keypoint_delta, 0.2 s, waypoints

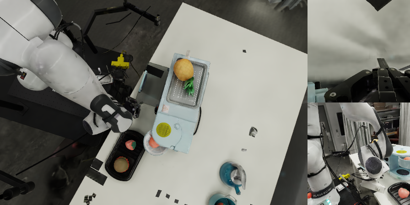R -76 925 213, 57 68 45, -40 -25 88, 0. Camera 947, 0 97 23, 100 0 0

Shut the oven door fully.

R502485502503500497500498505
